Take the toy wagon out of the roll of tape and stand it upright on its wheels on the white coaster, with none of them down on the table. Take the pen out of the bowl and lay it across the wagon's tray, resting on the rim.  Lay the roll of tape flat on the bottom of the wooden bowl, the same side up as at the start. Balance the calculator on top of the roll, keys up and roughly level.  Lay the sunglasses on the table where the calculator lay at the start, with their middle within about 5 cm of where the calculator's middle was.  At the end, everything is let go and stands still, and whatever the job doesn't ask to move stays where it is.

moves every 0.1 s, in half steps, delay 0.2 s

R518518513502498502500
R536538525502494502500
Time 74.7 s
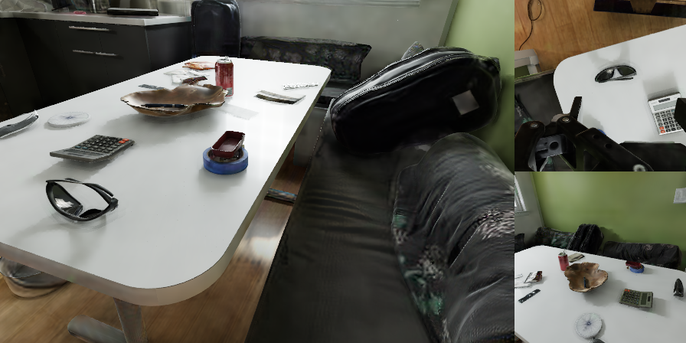C530 R408472345516596479421526556088e334402259

R569570547505490505500
R595596559505486507500
R612612566505484509500
R618618569502482511500
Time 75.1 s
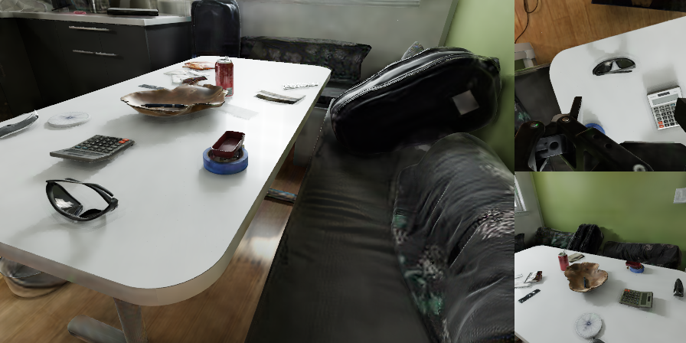C530 R414478351516597483419523554088e339400264

R619620573502482511500
R619616575502482511500
R620612580504482511500
R624610582505482509500
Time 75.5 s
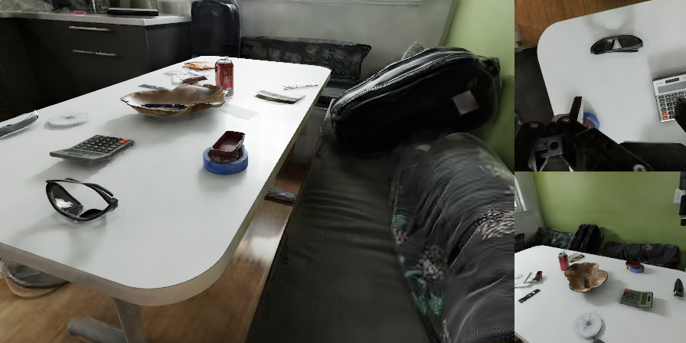C530 R430497361513598487414518548088e353395278

R626610583505480509500
R625612585505480509500
R623612584505480509500
R623614586506482511500
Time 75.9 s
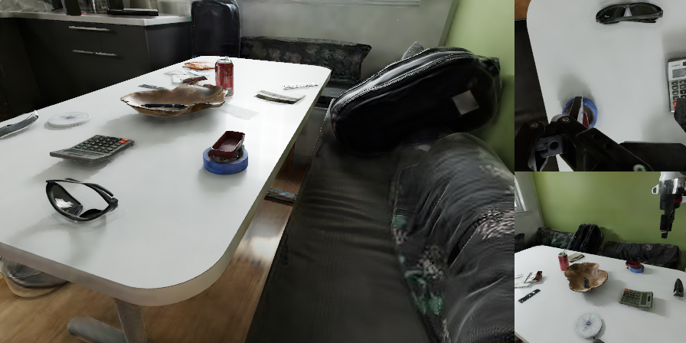C530 R447513372510599491410513541088e370397296

R623616588506482511500
R623616588506482511500
R624618591508482510500
R624618591508482510500
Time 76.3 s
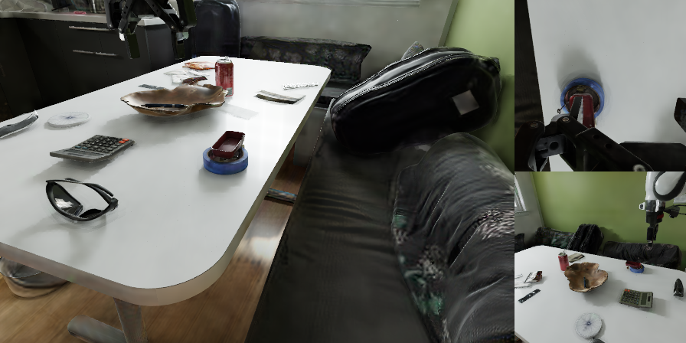C530 R465532384506600494405507532088e389407313

R624620593508482510500
R624620595508482512500
R589586574508488510500
R554554550505492507500
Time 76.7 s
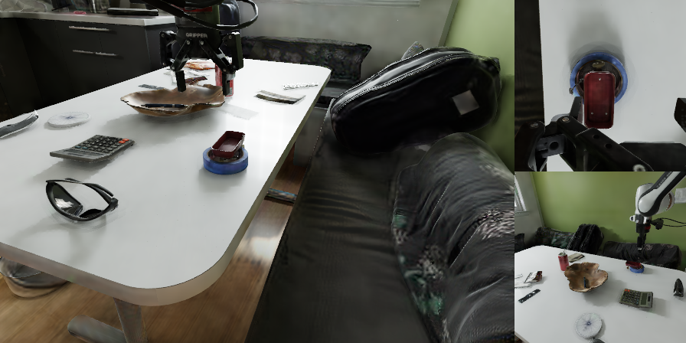C530 R482548395503600498403503524088e404421323

R524522526503496507500
R505498517501498506500
R498490510501498506500
R495492503501498506500
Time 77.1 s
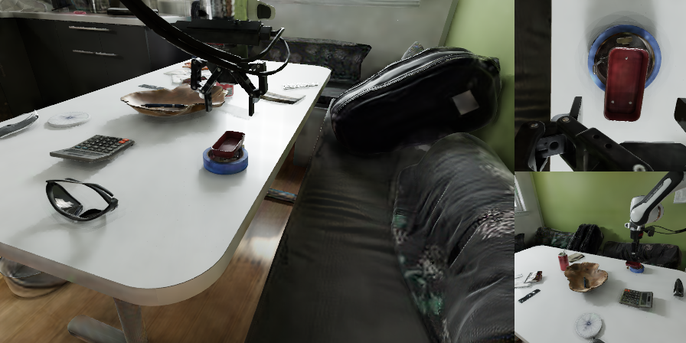C530 R487554399503600500403503523088e410430327

R496498499
R497502495
R497504495
R498504498
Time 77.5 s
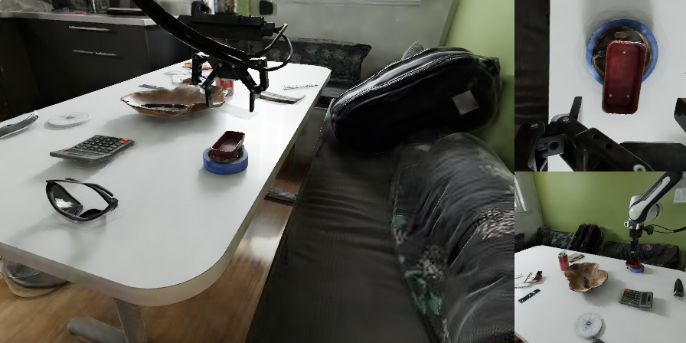C530 R487553400500600500402500522088e411430327

hold
hold
hold
hold
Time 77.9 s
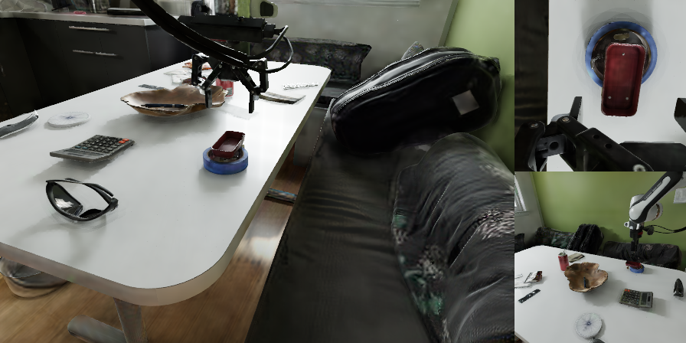C530 R487553400500600500402500522088e411430327

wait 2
R500528502500502500492
R499552504500504500492
R501568506500504500495
R504556511
R508550514503504496492
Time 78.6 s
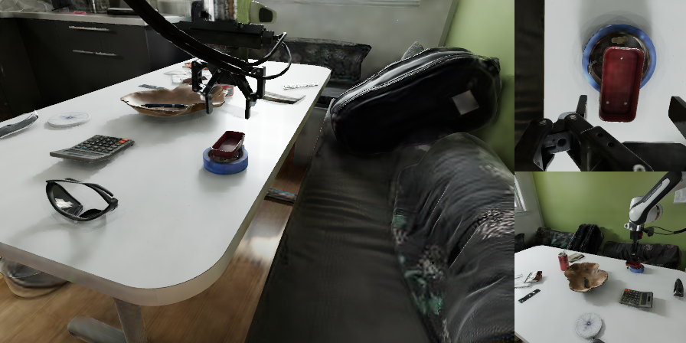C530 R485559399498600499402498522080e412433328

R509540516503506494492
R509534516503506494494
R509530516501506494500
R507528516501506494500
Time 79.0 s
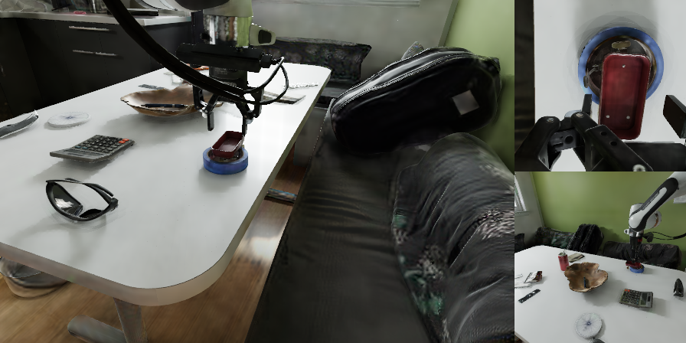C530 R485565399497600499402498522072e414436330

R509524516501506494500
R510524514501506494500
R510522514501506494500
R510522512501506494500
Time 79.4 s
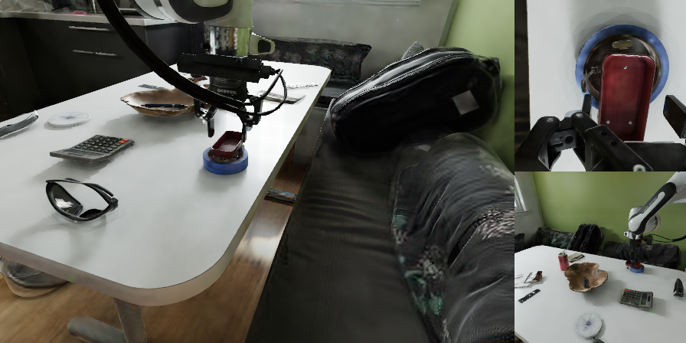C530 R485568400497600499403498522072e415438330

R508516512501506494500
R508510512501506494500
R508506512501506494500
R508502510501506494500
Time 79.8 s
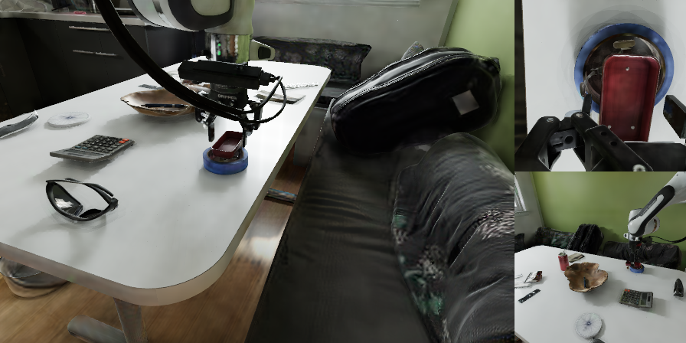C530 R485571400497600499403497523072e415440331

R508502510501506494500
R508502510501506494500
R507504507501504494500
R506504503
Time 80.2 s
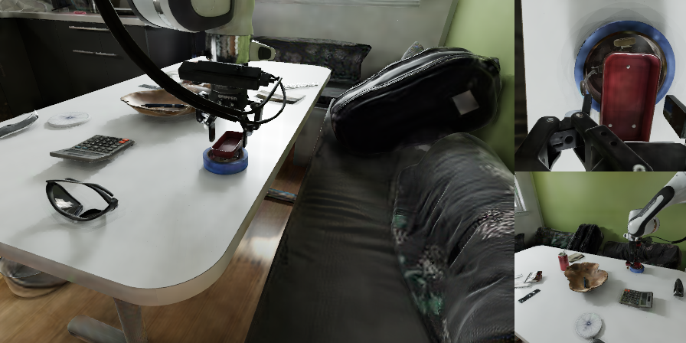C530 R486571401498600500403498524072e415441331

R504502499
R505500495
R503498494
R503498496
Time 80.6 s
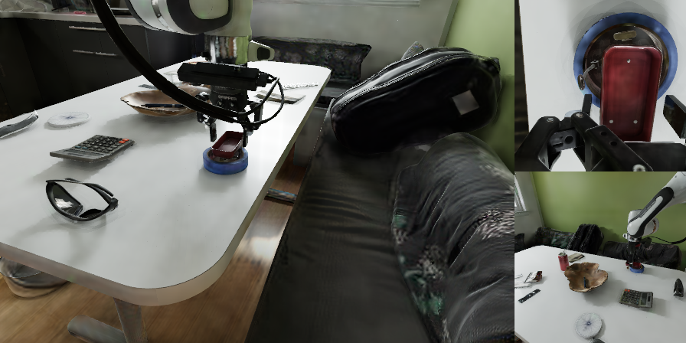C530 R486571402500600500403499526072e415441332

R501498496
hold
hold
R498498498500500500460
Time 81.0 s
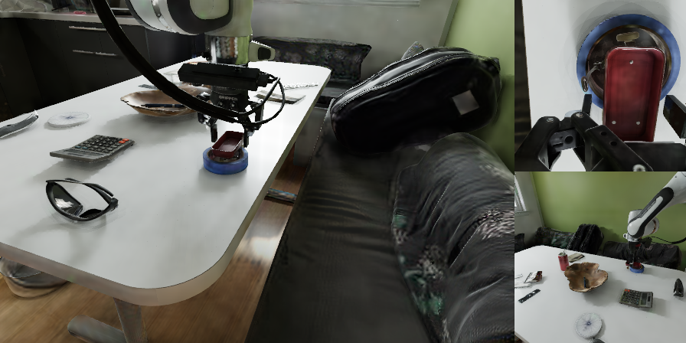C530 R487571401500600500403500526072e415441332

R496498497500500500460
R496492497500500500460
R496484497500500500460
R496456497500500500460
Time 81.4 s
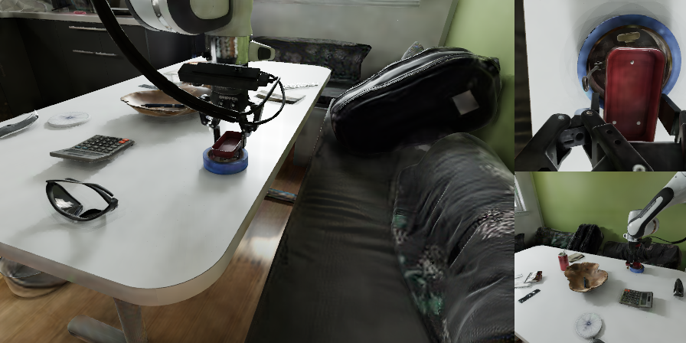C530 R487571401500600500403500525051e415441332

R496428497500500500460
R481402503500500502460
R461386503
R410408517495500505490
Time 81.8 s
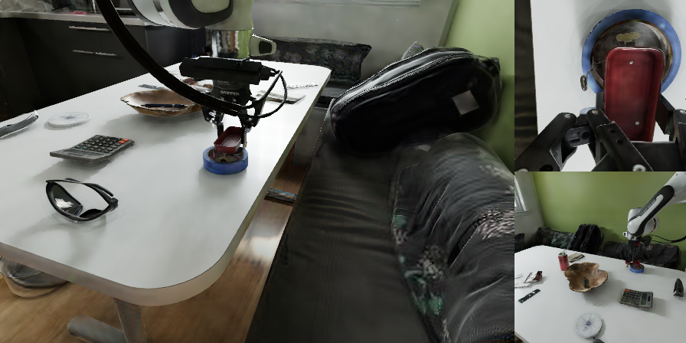C530 R488566403502600501403502525051e413438331

R365436531495500505490
R330466544495500505490
R313484549495500505490
R317490549
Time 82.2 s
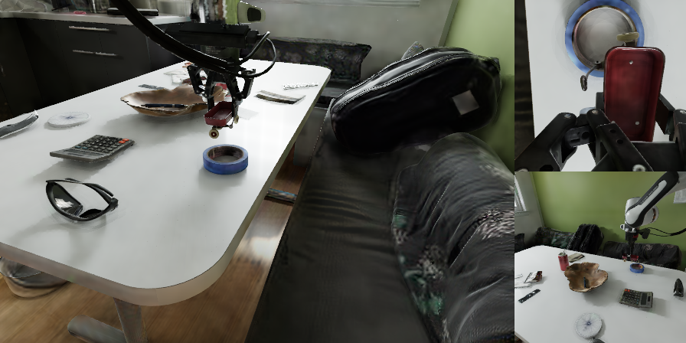C530 R476555410501600501403501525051e407430332

R325490549
R333488548
R337486549
R339486549
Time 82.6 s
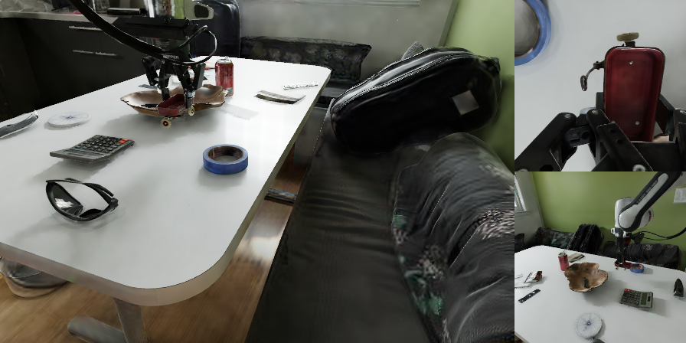C530 R449556420500600499403500525051e397426335

R339486551
R339486551
R340488553
R342488556
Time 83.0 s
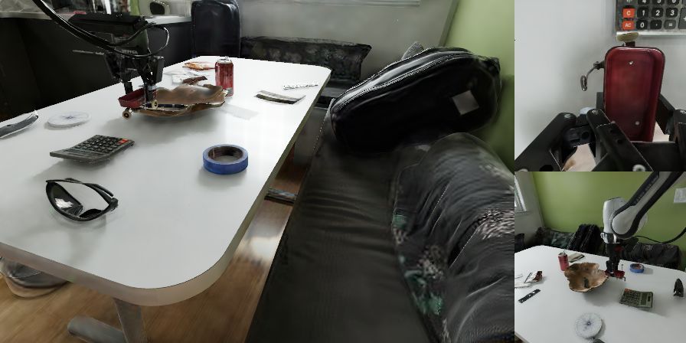C530 R424556430500600499403500525051e388424339

R344488556
R345488560
R349490565
R398494547
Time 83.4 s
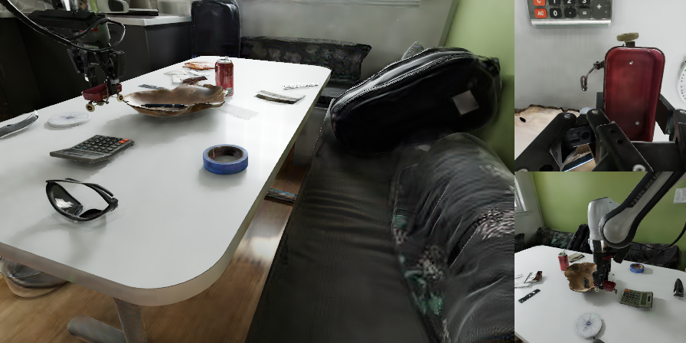C530 R398555440500600500403500525051e380424342

R447498527
R490502508
R510502500
R513500498
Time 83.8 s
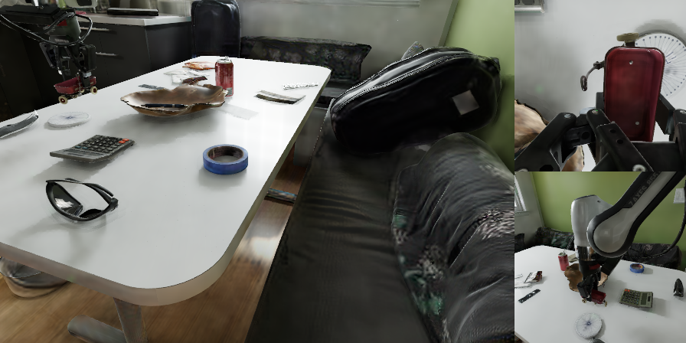C530 R384554446501600502403500525051e375425344

R506500499
hold
hold
R494500501
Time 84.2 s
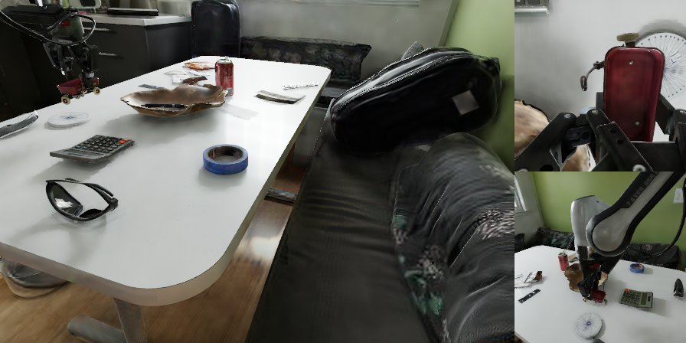C530 R386554445501600500403501526051e375426345

R496500499
hold
hold
hold
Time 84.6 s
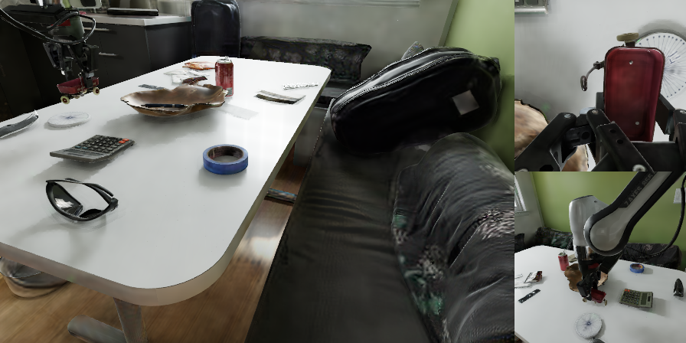C530 R386554446500600499403500526051e375426345

hold
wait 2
R470508509
R444514519
R435518521
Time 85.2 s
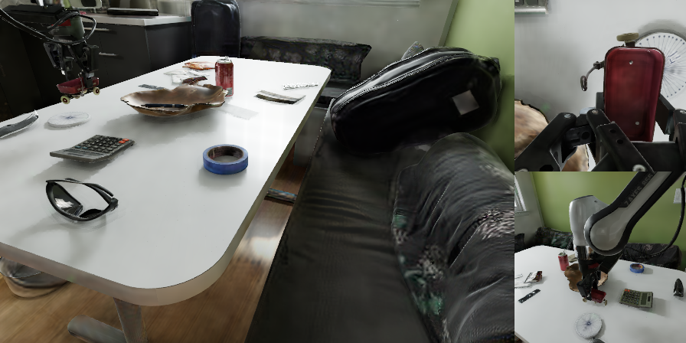C530 R385554446500600499403500526051e375427346

R432528527
R439536526
R451536524
R472540520
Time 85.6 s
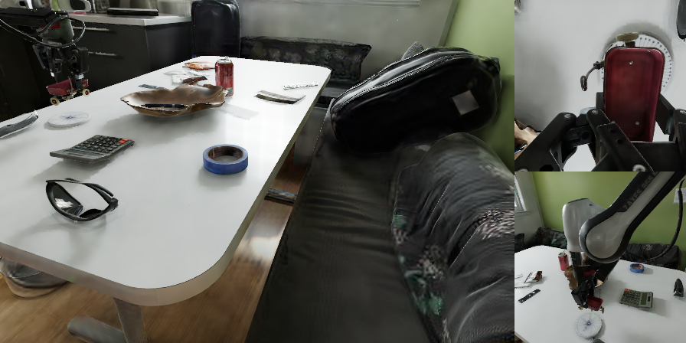C530 R375557448499600499403500524051e373429348

R489540516
R500538514
R504534515
R504530515505504497490
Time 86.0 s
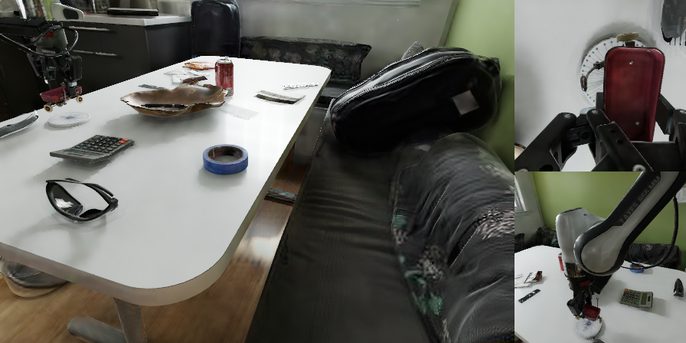C530 R371563448499600497403500523051e371433350

R503526517507504497490
R503524517507504497490
R504524515507504497490
R504522515505504497490
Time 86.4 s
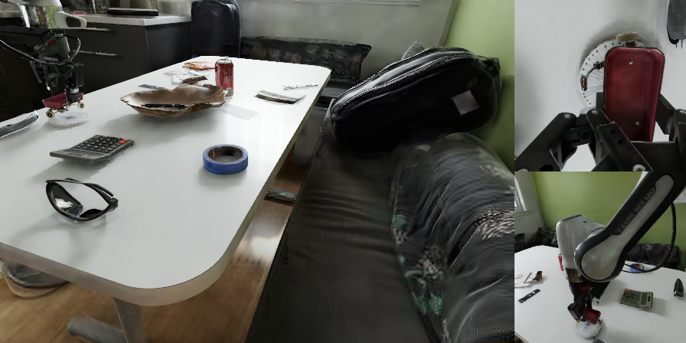C530 R371567449499600497403500523051e372435352

R504516513505504497490
R504510515505504497490
R504506513507504497490
R504504513507504497490
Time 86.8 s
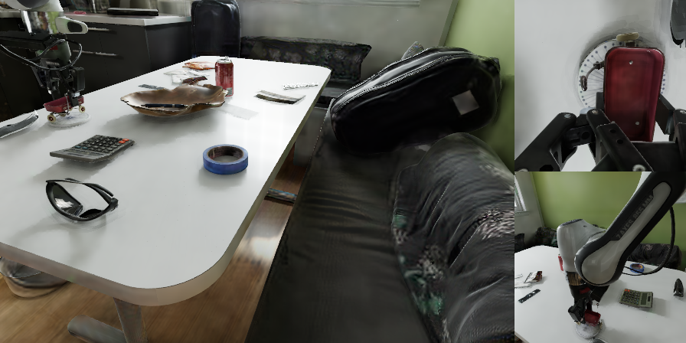C530 R371569449499600497403500523051e372436353

R504504513507504497490
R504504511505504497490
R503504507
R501504504
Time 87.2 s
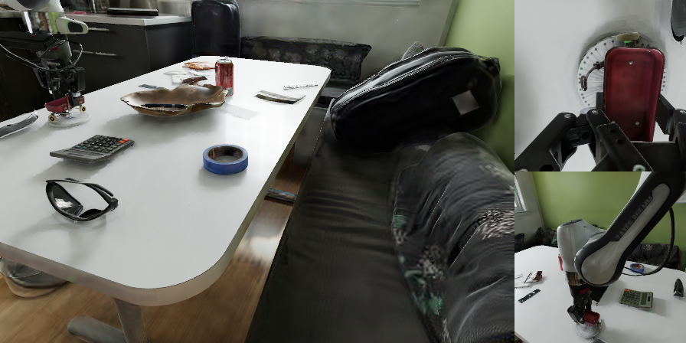C530 R371569450499600498403499524051e372437353

hold
hold
hold
hold
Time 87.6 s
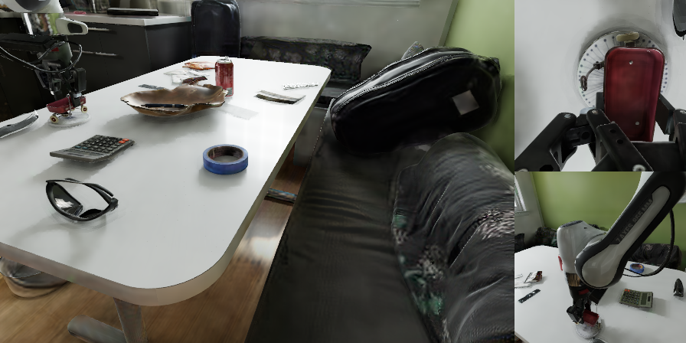C530 R371569450500600499403500525051e371437353

hold
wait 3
R500498500500500500521
R500498500500500500521
R500498500500500500521
